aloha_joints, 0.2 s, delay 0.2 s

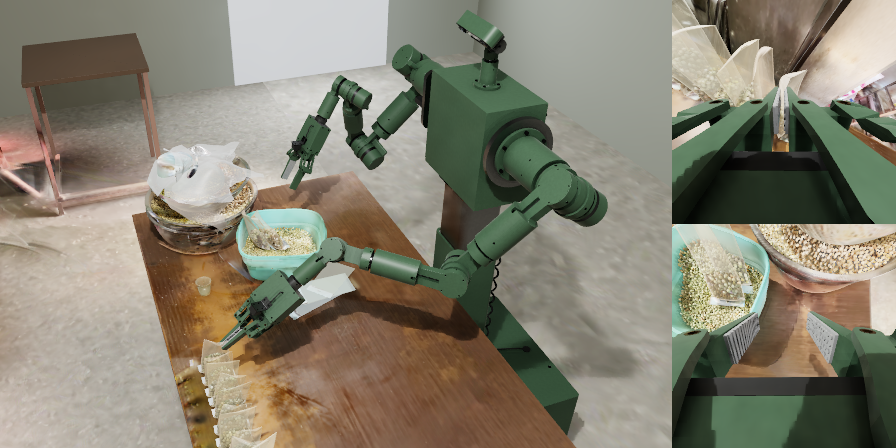R joints 130 -81 60 122 18 -123 -146, 447 -364 177, 51 5 -86, 10 -99 0, 60. L joints -126 -104 125 -59 27 57 -77, 785 231 126, 80 3 -60, 31 -87 37, 4. Camera 953 1475 1314, -28 -78 -56, -94 34 0
[-2.205, -1.810, 2.189, -1.035, 0.469, 0.994, -1.343, 0.05, 2.264, -1.416, 1.049, 2.133, 0.312, -2.146, -2.545, 0.70]

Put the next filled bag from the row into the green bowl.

[-2.180, -1.794, 2.222, -1.323, 0.344, 1.160, -1.141, 0.00, 2.264, -1.416, 1.049, 2.133, 0.312, -2.146, -2.545, 0.72]
